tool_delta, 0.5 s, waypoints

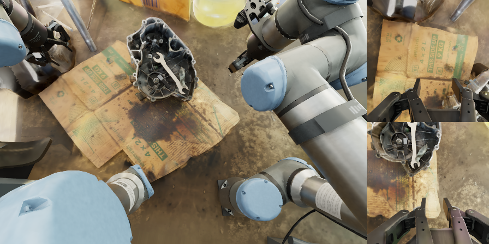R 190 429 374, -18 94 28, 76 -5 65, 33. L -395 447 416, -3 96 29, 60 -22 77, 59. Camera 755, 3 93 37, 100 -3 0

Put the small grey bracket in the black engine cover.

R500500500500500500499 L471573666519500428499
